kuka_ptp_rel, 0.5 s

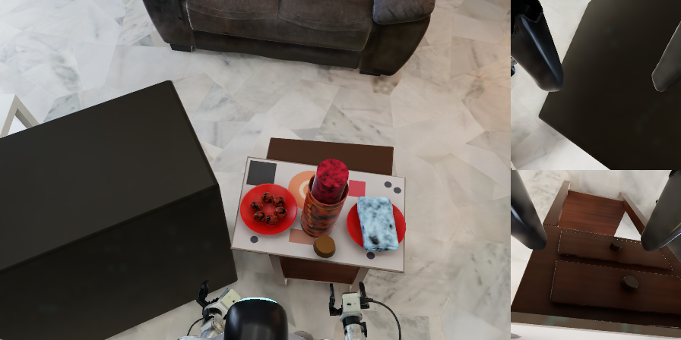R joints 10 -10 -15 38 6 -35 26, 241 -249 710, 96 4 -29, -7 99 -11, 78. L joints 11 8 -20 18 37 19 9, 228 148 643, 75 10 -66, 46 63 62, 78. Camera -102 -10 2057, 48 3 -88, 3 -100 -1

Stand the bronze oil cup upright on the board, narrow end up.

R: PTP_REL {A1 5.28, A2 -0.26, A3 0.72, A4 -9.41, A5 4.65, A6 2.39, A7 5.49}
L: PTP_REL {A1 -0.07, A2 1.20, A3 -4.42, A4 -0.75, A5 6.46, A6 -1.00, A7 5.40}
